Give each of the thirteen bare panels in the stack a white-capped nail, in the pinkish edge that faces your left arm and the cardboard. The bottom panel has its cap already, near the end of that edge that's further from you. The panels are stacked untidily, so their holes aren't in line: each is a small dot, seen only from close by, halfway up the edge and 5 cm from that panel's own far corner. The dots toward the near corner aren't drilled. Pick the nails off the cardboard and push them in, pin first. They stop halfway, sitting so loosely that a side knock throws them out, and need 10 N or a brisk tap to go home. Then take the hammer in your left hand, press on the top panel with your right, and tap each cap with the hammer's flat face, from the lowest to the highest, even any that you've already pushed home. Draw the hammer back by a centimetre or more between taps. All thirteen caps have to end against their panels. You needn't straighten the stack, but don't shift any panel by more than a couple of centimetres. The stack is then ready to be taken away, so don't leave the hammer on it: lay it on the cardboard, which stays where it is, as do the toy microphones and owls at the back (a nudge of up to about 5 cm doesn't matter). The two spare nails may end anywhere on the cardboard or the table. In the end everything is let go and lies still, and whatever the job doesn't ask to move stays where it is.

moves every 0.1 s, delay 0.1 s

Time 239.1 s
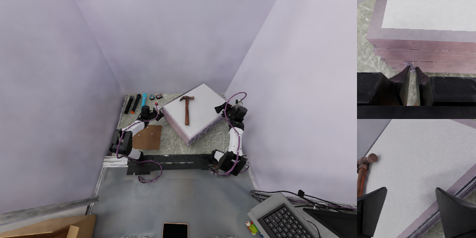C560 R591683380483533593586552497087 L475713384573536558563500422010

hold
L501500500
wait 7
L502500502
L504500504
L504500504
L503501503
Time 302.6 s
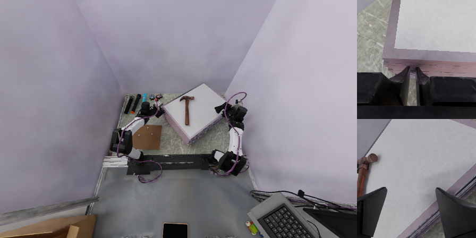C560 R591683380483533593586552497087 L476707388573536558563498422010

L500500500500500500509
L502500499
L502500499
L502500499
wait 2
L498498495
L495496492
L478490490503490498500
L462483488506478497500
L454496471506467497500
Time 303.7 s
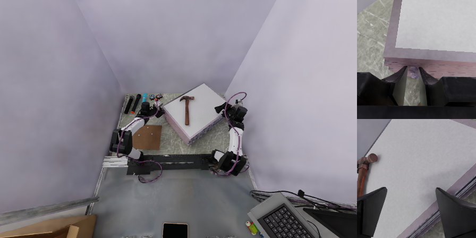C560 R591683380483533593586552497087 L474707385570536561566498425020

L452508462505459497500
L458522459503457497500
L462528461501457498500
L464524468502459498500
L461519472504459498500
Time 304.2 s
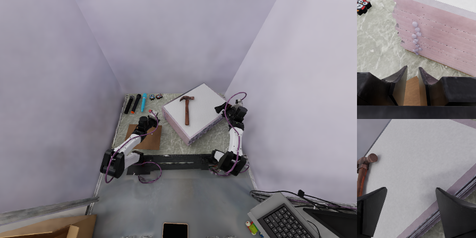C560 R591683380483533593586552497087 L464714368541534585590499456020

L460516475506460498500
L460515475506461498500
L460515476506461497500
L460515475506461497500
L460516474506461495500
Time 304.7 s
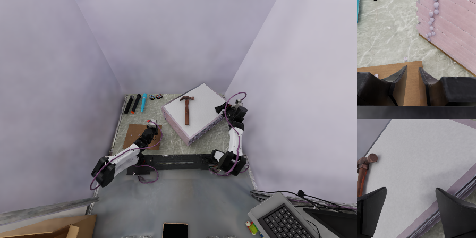C560 R591683380483533593586552497087 L459719357512528595599498488020

L460518473506461494500
L462520472505463493500
L464524472504465494500
L474525479503472498500
L484520488504479501500
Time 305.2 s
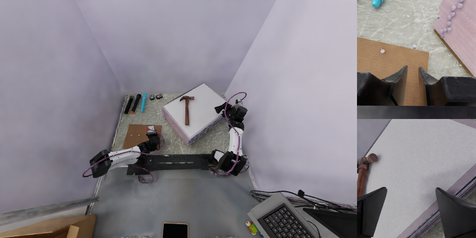C560 R591683380483533593586552497087 L456726346486525596598488517020

L485513500505485502500
L483509506506488502500
L478508508505490503500
L473514507503492506500
L469518502500493511500
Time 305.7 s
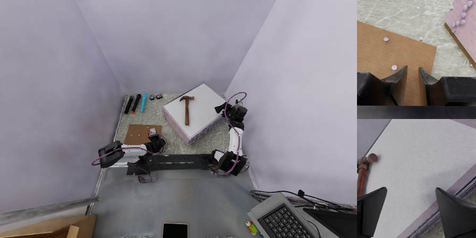C560 R591683380483533593586552497087 L455732347477524594596490526020

L469517499498494512500
L477511498499495510500
L481506498499496508500
L484504497499497507500
L483503496499497506500
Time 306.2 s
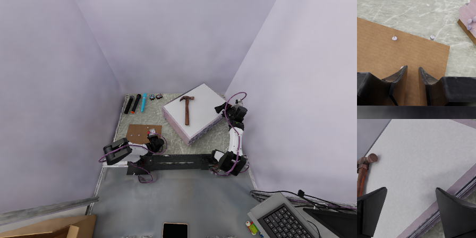C560 R591683380483533593586552497087 L451736348474524593596495528020

L483504496499496506500
L483504496499496506500
L485503496499497506500
L488502497500497505500
L491500498500498504500
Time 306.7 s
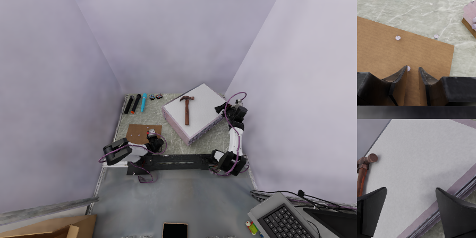C560 R591683380483533593586552497087 L449737347472524593596498530020

L494499499500498503500
L496499500
hold
hold
hold
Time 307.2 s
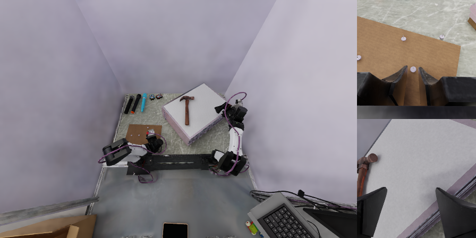C560 R591683380483533593586552497087 L447737347469523592595501531020

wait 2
L501504503
L500508506
L500510506
L502508506501501497500
L508502506502503495500
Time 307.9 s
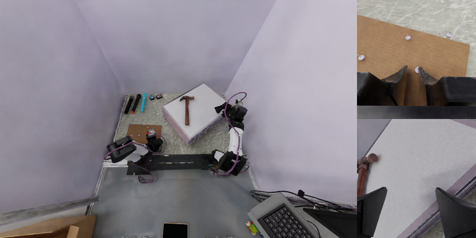C560 R591683380483533593586552497087 L444740348466523591594506534020

L509500505502503494500
L509500503501504495500
L508501502500504496500
L507502501500503497500
L507502501499503497500
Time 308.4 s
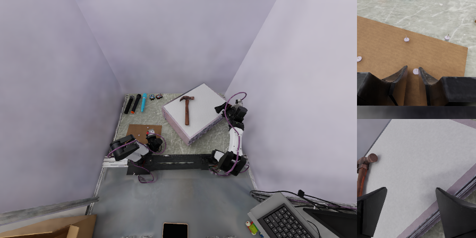C560 R591683380483533593586552497087 L445739349467522592594502533020

L506502501499503497500
L504502500499502498500
L503501500
hold
hold
